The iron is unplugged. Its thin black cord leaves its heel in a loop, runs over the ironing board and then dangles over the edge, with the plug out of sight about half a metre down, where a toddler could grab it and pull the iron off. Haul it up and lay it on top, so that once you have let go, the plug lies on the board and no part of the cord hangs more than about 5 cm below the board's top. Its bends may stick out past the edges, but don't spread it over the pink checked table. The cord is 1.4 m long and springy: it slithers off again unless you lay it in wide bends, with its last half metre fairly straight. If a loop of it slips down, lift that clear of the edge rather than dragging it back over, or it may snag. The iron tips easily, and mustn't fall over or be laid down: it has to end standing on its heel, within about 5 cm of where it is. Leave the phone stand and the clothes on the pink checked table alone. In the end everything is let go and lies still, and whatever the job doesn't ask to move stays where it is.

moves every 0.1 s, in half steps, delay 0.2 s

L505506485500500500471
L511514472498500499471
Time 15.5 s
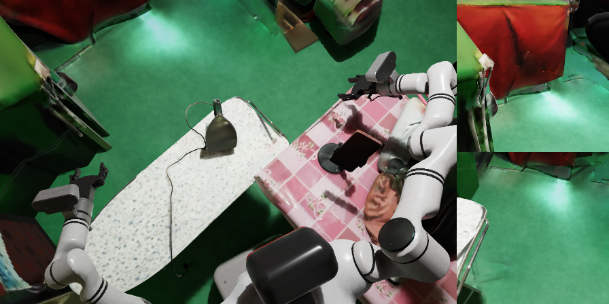C574 R597765378455582536558497581064e611684304 L400739305484559579598499520065e445720209

L519526449496500498481
L526532435496502500500
L532544413495502497500
L535548402493500497500
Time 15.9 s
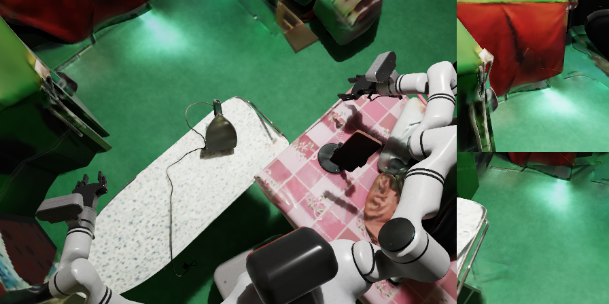C574 R597765378455582536558497581064e611684304 L403742296485560579598500519037e449723202

L536550395493500497500
L537550396493500497500e554508413
L537550396493500497500e557500412
L536548395494500499500
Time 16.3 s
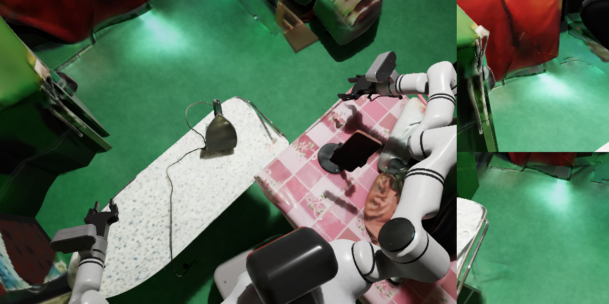C574 R597765378455582536558497581064e611684304 L411751276486563576598499518037e459726188

L535548397495500497500
L537548398493500497500
L538550399493498497500e570476431
L541552402495498497500e571468432
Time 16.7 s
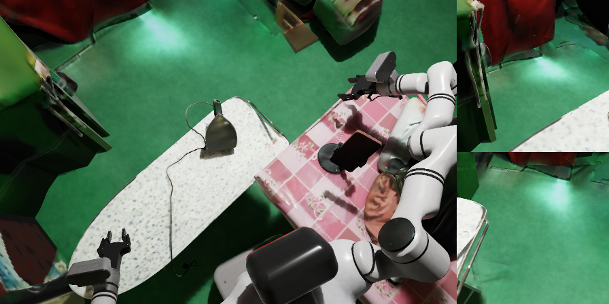C574 R597765378455582536558497581064e611684304 L417760258487566574599501516037e471726175

L544564410
L548572421
L558578437
L559580444e561474482
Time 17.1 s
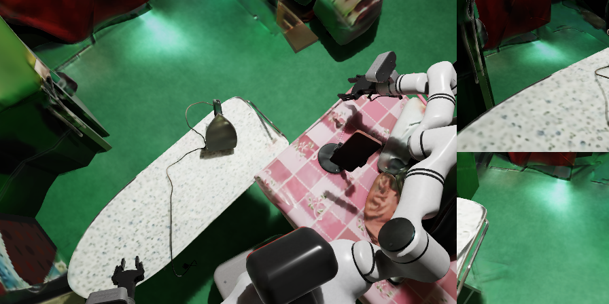C574 R597765378455582536558497581064e611684304 L427774237488569571599502515037e487720165

L559582448e548472478
L555584439
L551578447
L553570458
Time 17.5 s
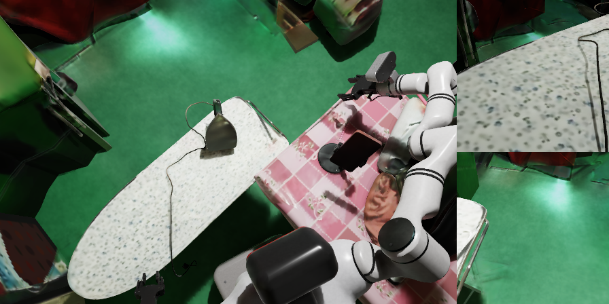C574 R597765378455582536558497581064e611684304 L439791225488569571599502515037e498717163

L545560466e503490488
L537552469e496488480
L526542468
L521536474
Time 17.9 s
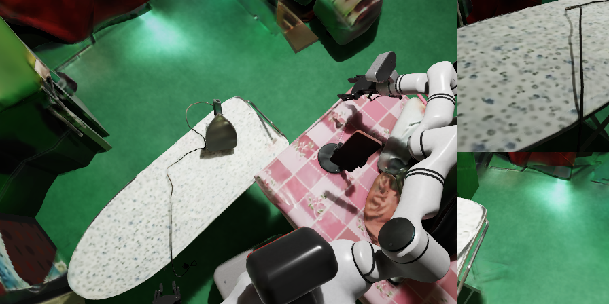C574 R597765378455582536558497581064e611684304 L448803219488569572599501516037e501716164

L515524487
L512516492e490492484
L504506500e492490483
L499502493
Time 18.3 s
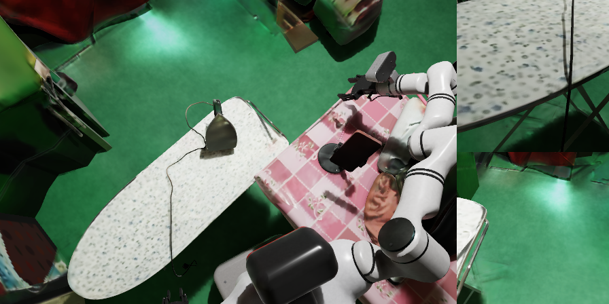C574 R597765378455582536558497581064e611684304 L453810214488568572599500516037e499716162

hold
hold
hold
L495512515500504500491
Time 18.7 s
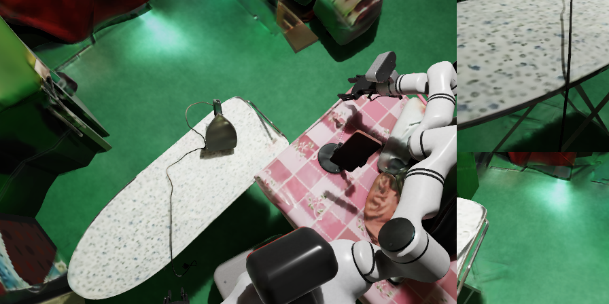C574 R597765378455582536558497581064e611684304 L453811213488569571599500517037e497716161

L492526532500508500491
L485542557502512501494
L483552569504514500500
L485544566504510500495e434530529
L487536556504504502495e451520526
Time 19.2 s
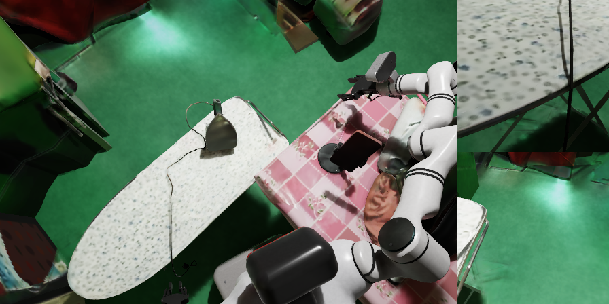C574 R597765378455582536558497581064e611684304 L452818220492569572599500511029e491719164

L492528536
L495520529
L498510519500500500475
L500502509500500500475
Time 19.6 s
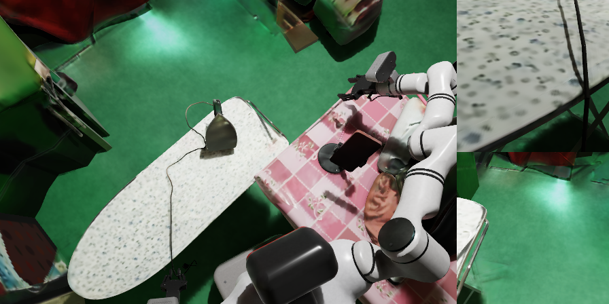C574 R597765378455582536558497581064e611684304 L450825229494568573600500508025e482724169

L501500503500502500486
hold
hold
hold
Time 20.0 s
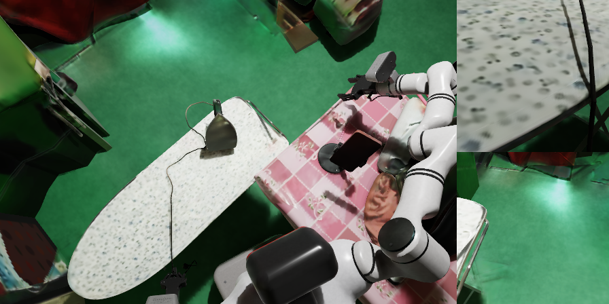C574 R597765378455582536558497581064e611684304 L449825231494568573600500508003e481724170

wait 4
L503488499496498500497
L503478499489498499497
L505466494480496500497
L505454489476494500497
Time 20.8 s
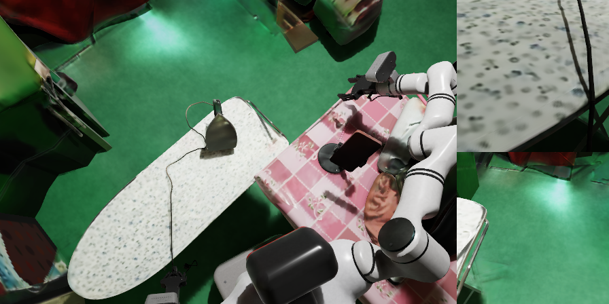C574 R597765378455582536558497581064e611684304 L450823232495570571600499508003e484722167

L502444486469494501498e494440422
L500440485464496501497e494458446
L497434496461500504497e508488488
L496432505457500502498
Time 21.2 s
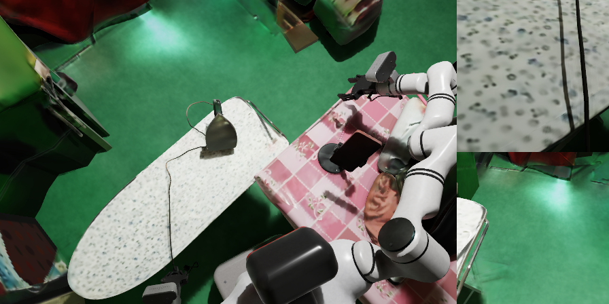C574 R597765378455582536558497581064e611684304 L452813232495582557599496514003e488717159

L492438507455498501498
L491444514462498500497e444546553
L505442522466498497497e407544563
L502436523466500497497
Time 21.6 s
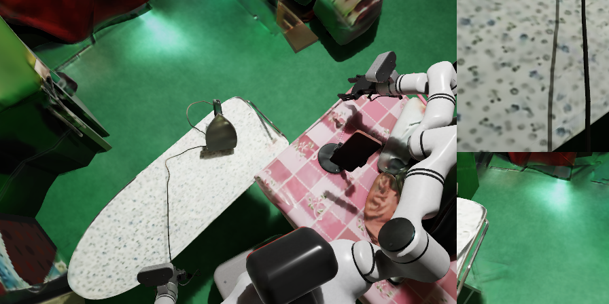C574 R597765378455582536558497581064e611684304 L452801233496595531598498519003e484721166

L512418532467498496497
L521404541469496495497e399524660
L528400548474498494497e352478652
L524398544475500497497
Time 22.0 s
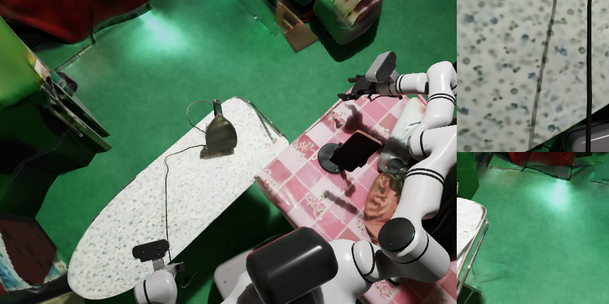C574 R597765378455582536558497581064e611684304 L454788236499600508597500523003e467726184

L514396535482506500497
L510394531488506501497
L519396531493502501497
L521396532496502500497
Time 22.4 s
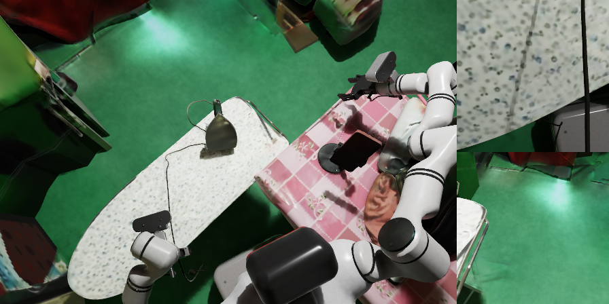C574 R597765378455582536558497581064e611684304 L461765244503600491596499528003e437711214

L521396530496502498497
L520396527e483392569
L518394524e489388557
L515392520500502500497
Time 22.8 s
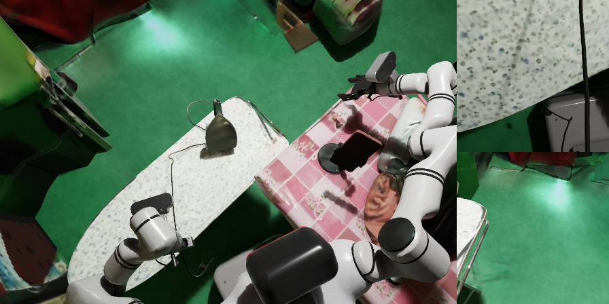C574 R597765378455582536558497581064e611684304 L466746249504599487596500529003e431694230

L514398518
L513406515e505400522
L511418514e504408511
L509428513
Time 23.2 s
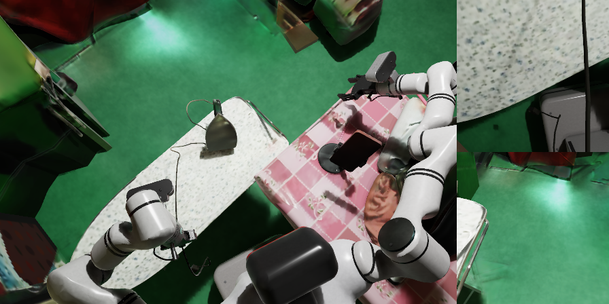C574 R597765378455582536558497581064e611684304 L469723252504599486596500528003e431672239

L509442509
L506452505
L505466504e501446487
L503476504e497448483
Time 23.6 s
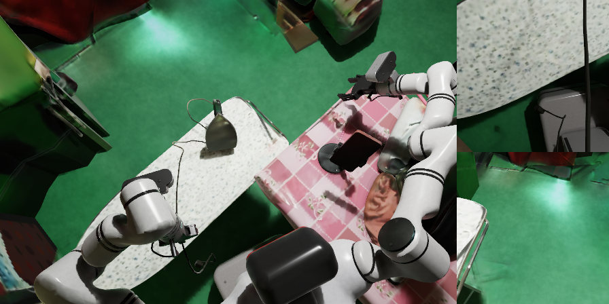C574 R597765378455582536558497581064e611684304 L471711254504599486596500528003e432659240

L503486504
L502496501
hold
hold
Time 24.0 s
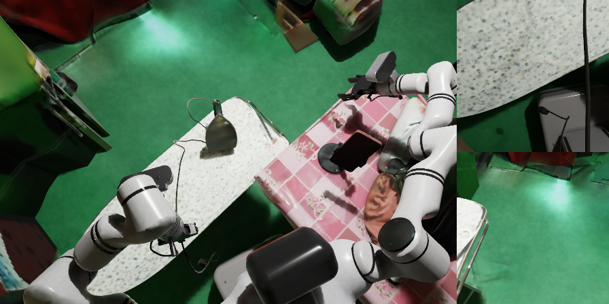C574 R597765378455582536558497581064e611684304 L471708255504599487596500528003e432652239

hold
hold
hold
hold
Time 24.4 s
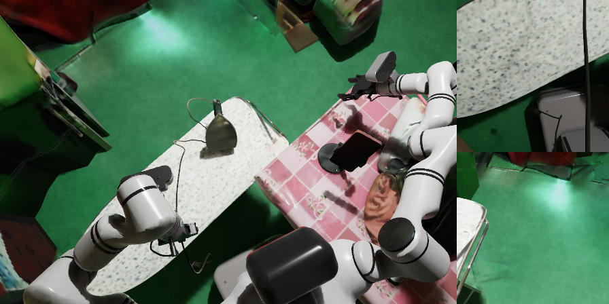C574 R597765378455582536558497581064e611684304 L471708255504599487596500528003e432652239

hold
hold
hold
hold
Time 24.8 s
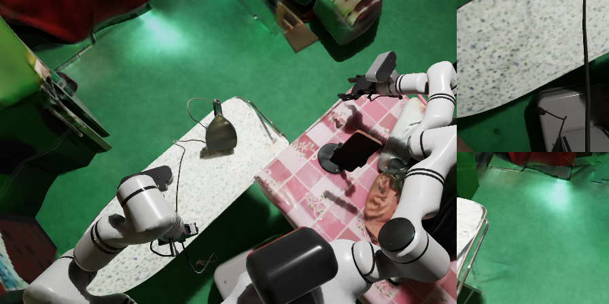C574 R597765378455582536558497581064e611684304 L471708255504599487596500528003e432652239

hold
hold
hold
hold
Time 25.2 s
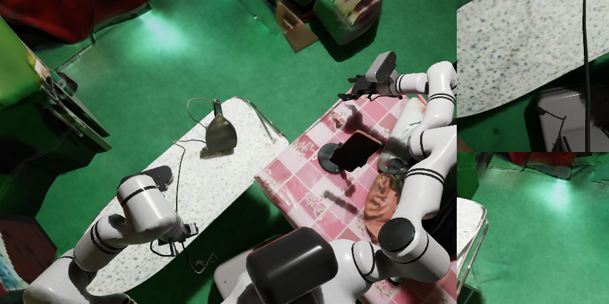C574 R597765378455582536558497581064e611684304 L471708255504599487596500528003e432652239

hold
hold
hold
hold
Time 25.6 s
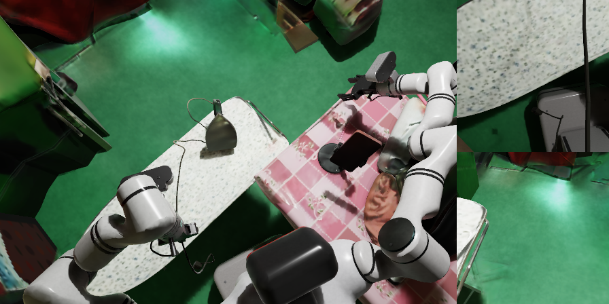C574 R597765378455582536558497581064e611684304 L471708255504599487596500528003e432652239

hold
hold
hold
hold
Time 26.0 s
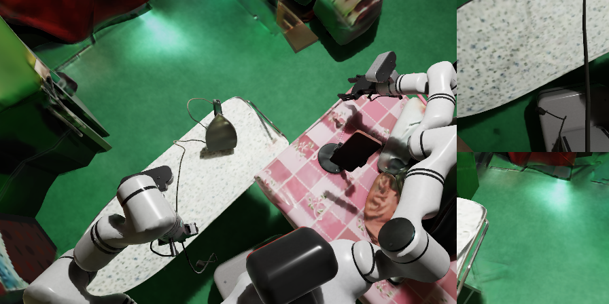C574 R597765378455582536558497581064e611684304 L471708255504599487596500528003e432652239

hold
hold
hold
hold
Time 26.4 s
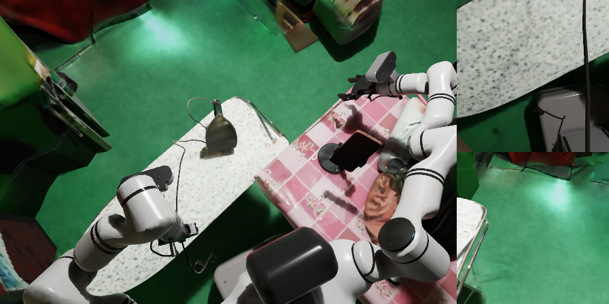C574 R597765378455582536558497581064e611684304 L471708255504599487596500528003e432652239

hold
hold
hold
hold
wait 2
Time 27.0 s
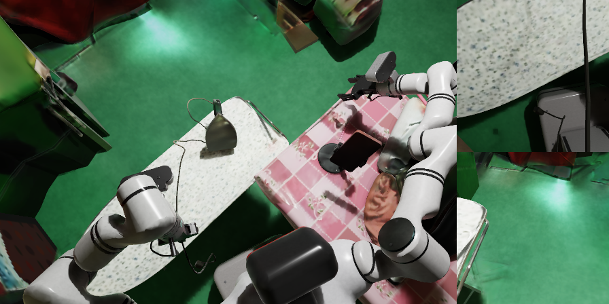C574 R597765378455582536558497581064e611684304 L471708255504599487596500528003e432651239

hold
L502484501500504500497
L503468504500508500497
L502444505502518501497
L504430506501524503497e528430493
L505438513502536505497e535424492
L505450522506548505497
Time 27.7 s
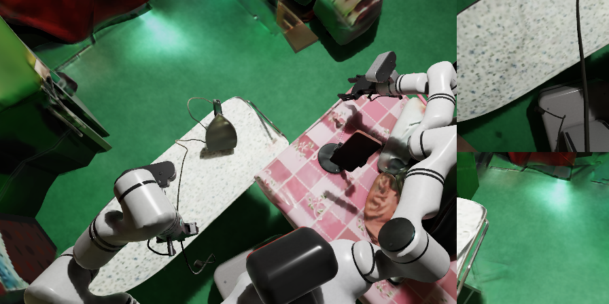C574 R597765378455582536558497581064e611684304 L472698255502599485599500515003e436645240

L505466527506552507497
L502478525507552510497
L503484526507552510497
L503486526505552509497
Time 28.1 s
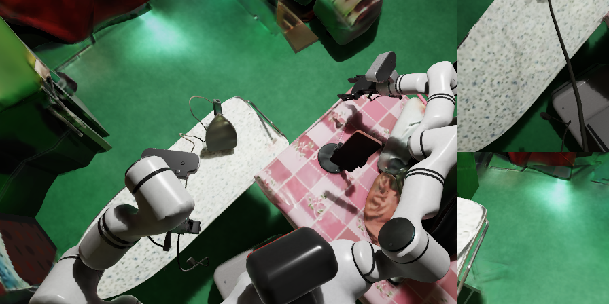C574 R597765378455582536558497581064e611684304 L472691259494599489598504482003e442636240

L505488531505552509497
L506490534507552508497
L510494540507550508497e519482498
L515498544508552506497e517480497
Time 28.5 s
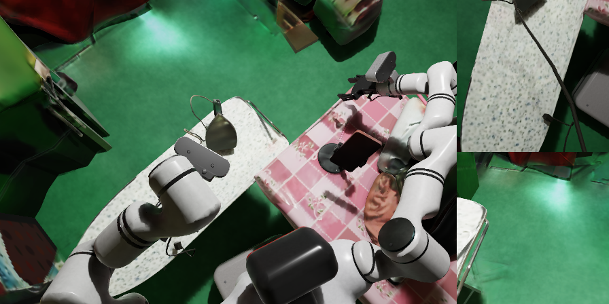C574 R597765378455582536558497581064e611684304 L473688266485599499580512442003e448632241

L516496547509552504497
L514496546508550506497
L516498545508550506497
L518498546509552504497e502488492
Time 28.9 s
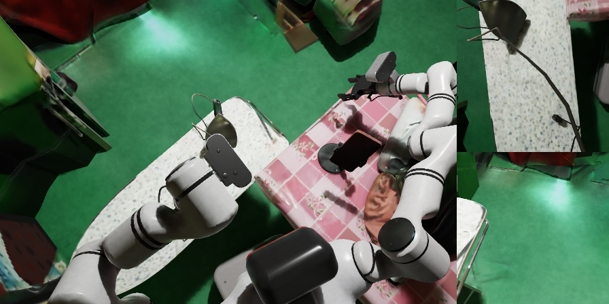C574 R597765378455582536558497581064e611684304 L475688274483598509555517418003e450630241

L516500545509552504497e497488488
L515496543509550504497
L515500540507552503497
L515504538506552501497
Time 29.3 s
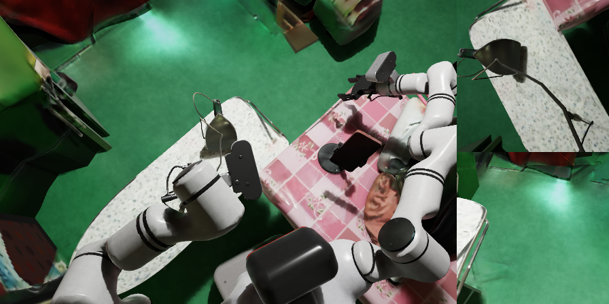C574 R597765378455582536558497581064e611684304 L479687285486596523513525404003e450630241

L516506536506548501497
L515506534506544501497
L513506528504538500497
L511506525503534499497
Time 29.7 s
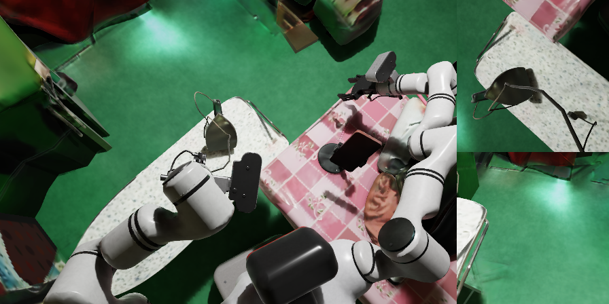C574 R597765378455582536558497581064e611684304 L483688292495595531477529407003e447632241

L510504520503528499497
L508504517503520499497
L506502511502514501497
L505502509502510501497
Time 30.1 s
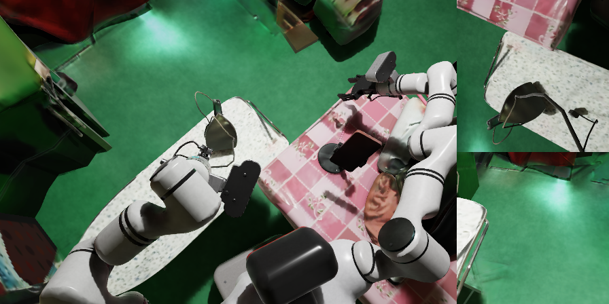C574 R597765378455582536558497581064e611684304 L484689296501594533457531415003e445635242

L505500504500506500497
hold
hold
hold
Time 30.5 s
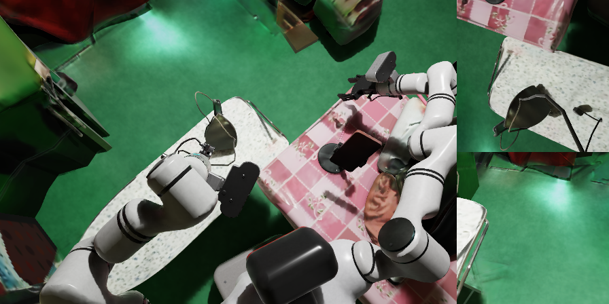C574 R597765378455582536558497581064e611684304 L485689297503594534453531417003e445636242

hold
hold
hold
hold
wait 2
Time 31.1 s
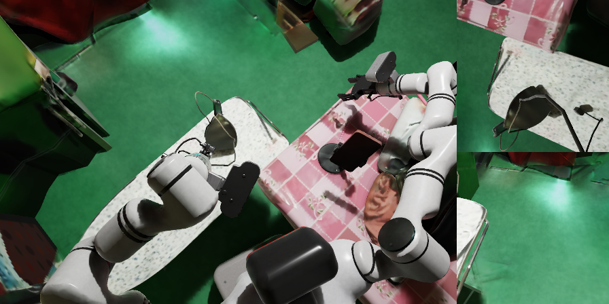C574 R597765378455582536558497581064e611684304 L485689297503594533453531417003e445636242

hold
hold
L492512494
L483524485
L469542472497496501497
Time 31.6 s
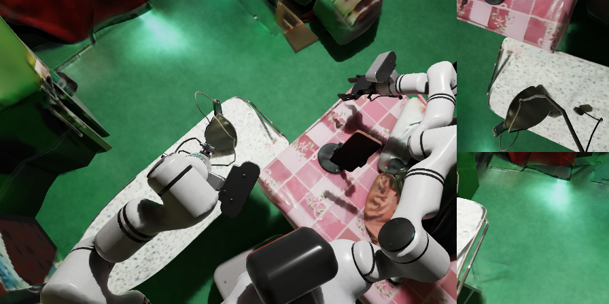C574 R597765378455582536558497581064e611684304 L485690297502594533453530417003e444636242

L462554463497494501497
L451570453495494502497
L443580447493492501497
L439586445493490501497
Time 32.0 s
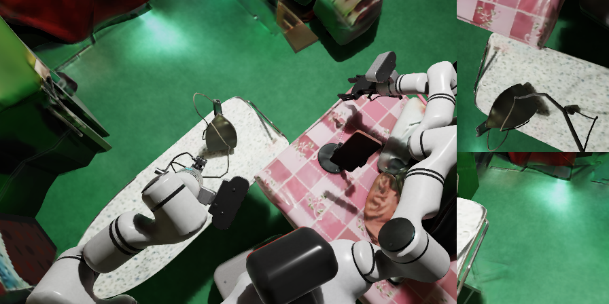C574 R597765378455582536558497581064e611684304 L479699291501595532454529416003e437640238

L440586448493490501497
L441590451493490501497e455556459
L442594453490488502497e460560462
L447596453489486499497
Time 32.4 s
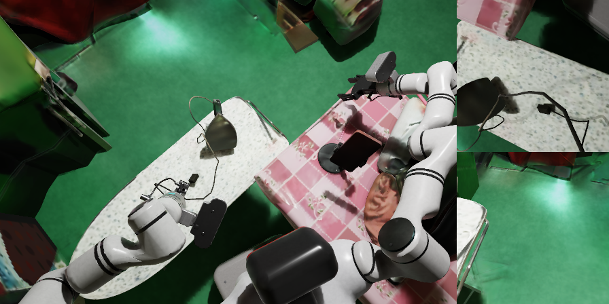C574 R597765378455582536558497581064e611684304 L467716280498596528458524412003e427648229

L447596453491486500497
L445598452491486500497
L447598453489486499497
L449598452489486499497
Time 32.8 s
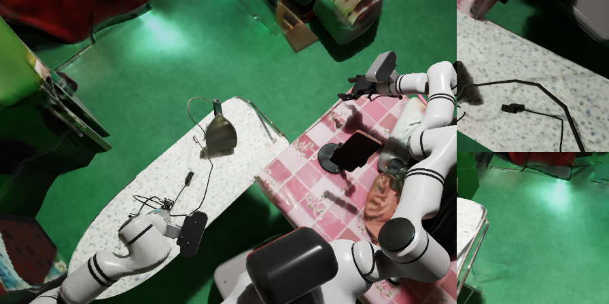C574 R597765378455582536558497581064e611684304 L454738270494598521467518407003e420661220

L449596452491486500497
L449596452494486504497e491564447
L448596451497484505497e496566447
L451596449499482506497
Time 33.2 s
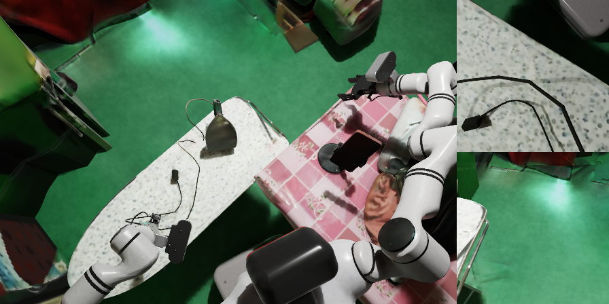C574 R597765378455582536558497581064e611684304 L444755263491598515475512404003e417670211

L451596449498480508497
L453596449500482509497
L453594449500482509497
L457590451500482509497
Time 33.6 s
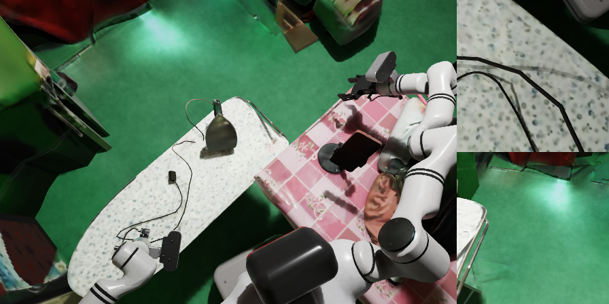C574 R597765378455582536558497581064e611684304 L431777252482597513488511401003e418683200

L462586458500482509497
L472578465499484506497
L480568471499486506497
L486554478499488506497e525544485
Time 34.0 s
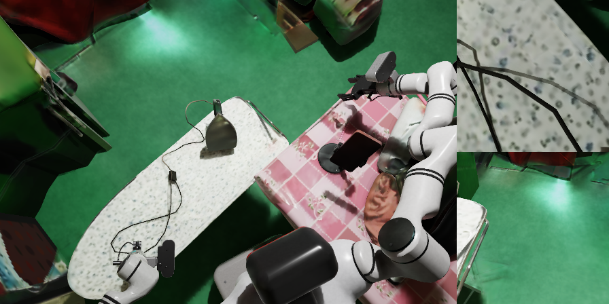C574 R597765378455582536558497581064e611684304 L422794244473596510500511401003e421694193

L491548481500490504497
L495534487501492503497
L497524488499494502497
L501512494
